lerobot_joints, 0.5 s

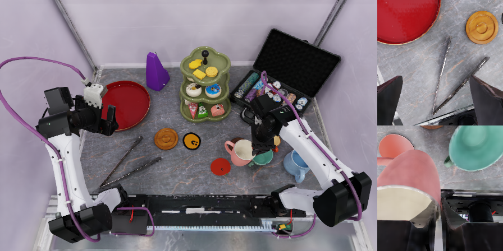R joints 23 72 65 -73 -1 27, 175 -207 159, 14 8 -99, -5 -99 -9, 6. L joints 20 61 75 -67 26 30, 241 329 271, 66 -24 -71, -34 -94 0, 86. Camera -163 5 954, 49 4 -87, 2 -100 -3
{"right_j1.pos": 22.9, "right_j2.pos": 71.9, "right_j3.pos": 64.7, "right_j4.pos": -73.2, "right_j5.pos": -1.5, "right_j6.pos": 26.7, "right_grip.pos": 7, "left_j1.pos": 19.6, "left_j2.pos": 61.0, "left_j3.pos": 75.5, "left_j4.pos": -66.8, "left_j5.pos": 26.4, "left_j6.pos": 30.4, "left_grip.pos": 99}

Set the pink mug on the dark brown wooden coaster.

{"right_j1.pos": 21.8, "right_j2.pos": 74.9, "right_j3.pos": 65.3, "right_j4.pos": -71.4, "right_j5.pos": 2.8, "right_j6.pos": 54.6, "right_grip.pos": 0, "left_j1.pos": 19.6, "left_j2.pos": 61.0, "left_j3.pos": 75.5, "left_j4.pos": -66.8, "left_j5.pos": 26.4, "left_j6.pos": 30.4, "left_grip.pos": 100}
